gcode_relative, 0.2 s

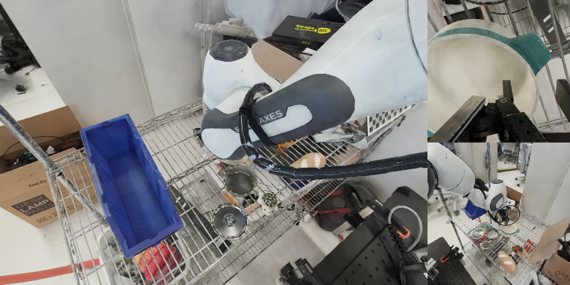R 735 123 57, 18 -7 -98, 29 96 -2, 46. Camera 369 369 583, 54 -35 -76, -52 -85 2

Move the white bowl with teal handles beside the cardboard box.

G91 G1 X-0.4 Y0.0 Z-3.5 A0.0 B0.0 C0.0 S45.7
